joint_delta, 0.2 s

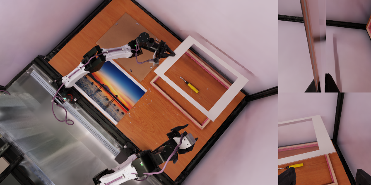R joints -19 49 73 -41 -3 -1, 266 -387 405, 92 -26 -29, -27 -96 0, 62. L joints -23 146 116 37 50 80, 559 -74 219, 29 -95 8, -6 -10 -99, 3. Camera 110 -227 1357, 14 13 -98, 67 -74 0

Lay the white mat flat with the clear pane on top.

R500504502499500499499 L498510499497495505497
